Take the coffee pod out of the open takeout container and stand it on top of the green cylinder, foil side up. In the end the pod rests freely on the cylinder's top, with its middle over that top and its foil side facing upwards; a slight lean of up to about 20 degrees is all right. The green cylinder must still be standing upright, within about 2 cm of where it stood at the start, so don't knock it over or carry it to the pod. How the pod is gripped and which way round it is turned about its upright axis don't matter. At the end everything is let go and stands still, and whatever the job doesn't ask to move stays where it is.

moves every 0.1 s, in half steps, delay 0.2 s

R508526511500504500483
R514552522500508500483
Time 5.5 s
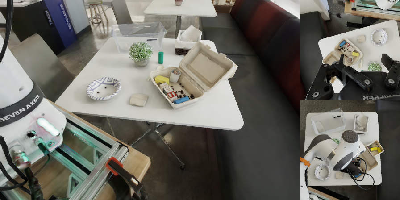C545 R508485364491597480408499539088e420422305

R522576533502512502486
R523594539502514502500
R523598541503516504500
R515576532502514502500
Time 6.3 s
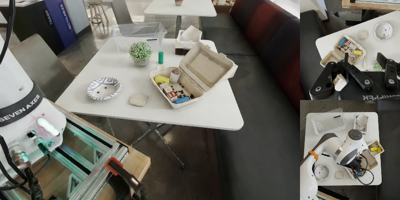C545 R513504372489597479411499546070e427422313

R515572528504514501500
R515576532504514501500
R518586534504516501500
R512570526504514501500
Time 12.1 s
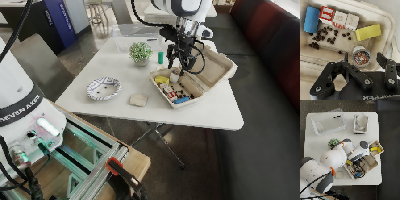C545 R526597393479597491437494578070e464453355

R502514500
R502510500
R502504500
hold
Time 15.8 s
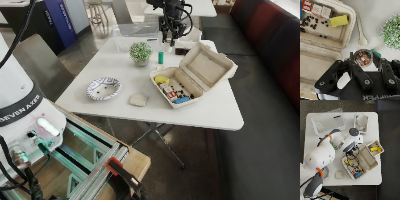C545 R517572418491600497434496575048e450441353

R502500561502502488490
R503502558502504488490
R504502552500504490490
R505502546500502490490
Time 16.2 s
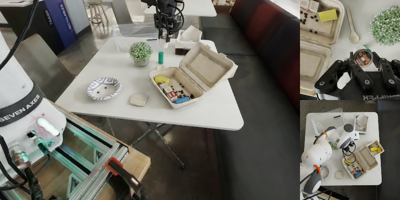C545 R514572426494600499434497575048e448442355

R508502539500502490490
R509500533501502492490
R511500529501502492490
R510500527501502492490
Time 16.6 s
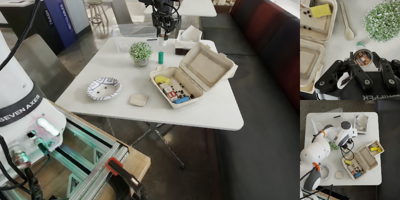C545 R513572433496600500434498575048e447444358

R508500527501502492490
R508500527501504492490
R508500523499504494490
R511500516499502494490
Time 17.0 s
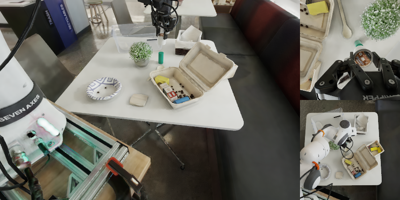C545 R512572436498600500434498575048e447444359

R512500512499502494490
R513498508
R513498508
R513498508
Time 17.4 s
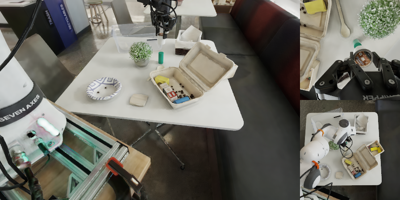C545 R512573437498600500434498575048e447445360

R509500507
R507500505
R503502504
hold
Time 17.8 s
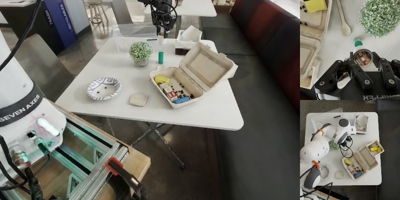C545 R513572437500600500435500576048e447445360

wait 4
R497520496
R495536497
R493550495
R493544495
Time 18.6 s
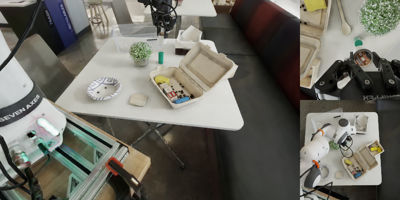C545 R514573438501600500435500576048e447446361

R491538493
R491530493
R491524493
R489522494
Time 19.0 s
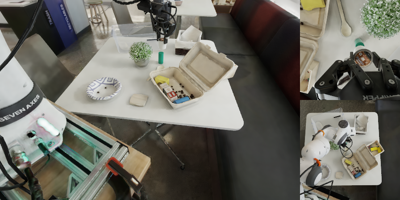C545 R513580438501600499435502576048e448449363

R489520494
R489520494
R489520494
R491518493
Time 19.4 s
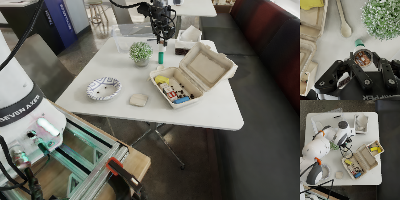C545 R513583438502600499434502575048e449450364

R491514493
R491508493
R491504493
R491500495
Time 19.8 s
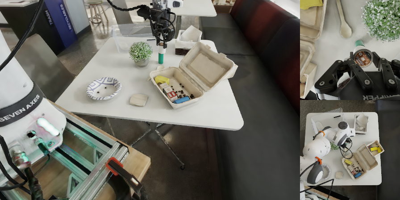C545 R513586437502600499434502575048e449451365

R491500495
R491500495
R491500493
R493500493
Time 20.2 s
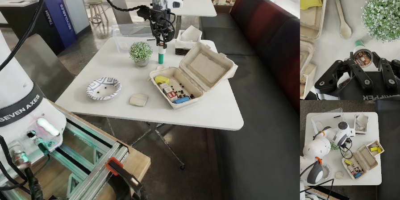C545 R513586438502600499435502576048e449451365

R493500493
R493500495
R493500495
R495500497
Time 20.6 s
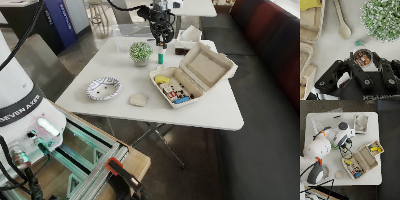C545 R513586437501600500436500577048e449451365

R497500496
hold
hold
hold
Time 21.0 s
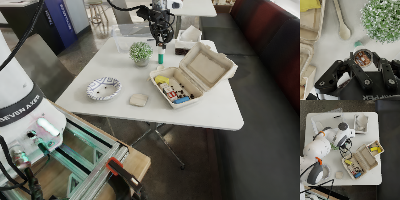C545 R512586437501600500435500576048e449451365

hold
R500500498500500500518
R500500498500500500518
R500500498500500500518
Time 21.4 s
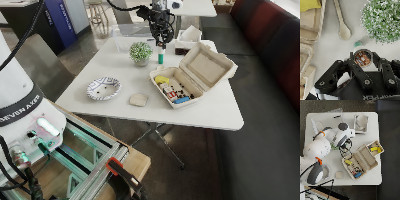C545 R512586437501600500435500576048e449451364

R502498502500500500512
R505494507
R505492507
R505492507
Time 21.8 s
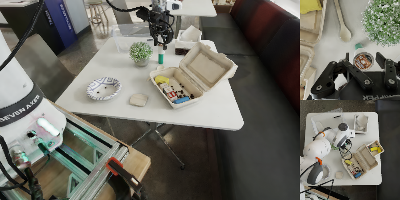C545 R511587436500600500435500576066e449450364

R505494507
R505496507
R505498505
R503500504
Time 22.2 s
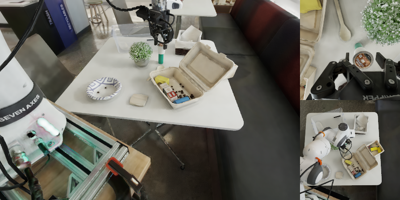C545 R512586436500600500435500576066e449450364

hold
R502478500498500500522
R502454500498500500522
R500414498498500500519
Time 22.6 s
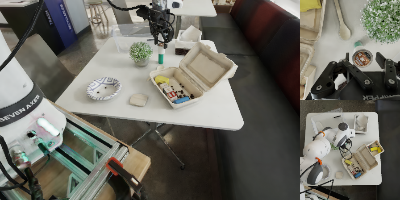C545 R512585437501600501435500576069e449449364

R499384494498500500509
R498378490
R496386487
R495428483
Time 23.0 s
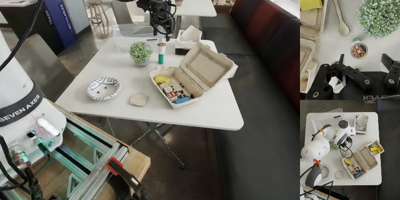C545 R513572439499600502435498576088e447446360

R497466482493500497500
R497494482493500497500
R497508482491500497500
R497510482491500497500
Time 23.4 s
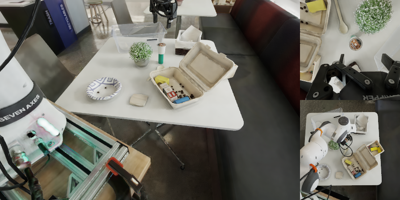C545 R512562439499600503435497576088e445441356

R499508484493500497500
R500508488495500497500
R501504492
hold
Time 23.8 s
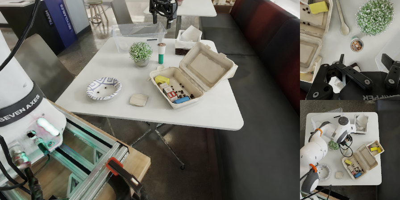C545 R512563437499600501434499575088e445441356

hold
hold
hold
hold
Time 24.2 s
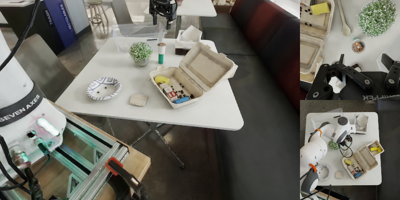C545 R512563436500600500435500576088e445441356

hold
hold
hold
hold
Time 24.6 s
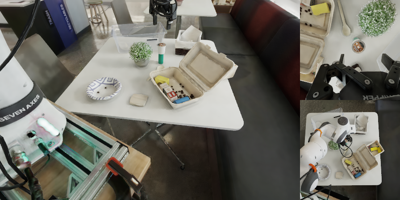C545 R512563436500600500435500576088e445441356

hold
hold
hold
hold
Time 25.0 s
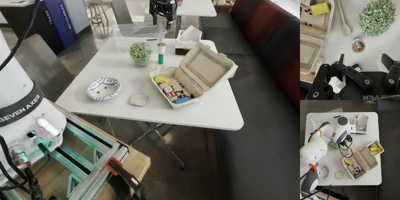C545 R512563437500600500435500576088e445441356

hold
hold
hold
hold
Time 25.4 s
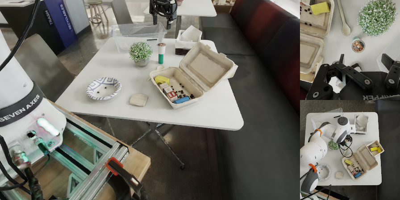C545 R512563437500600500435500576088e445441356

done
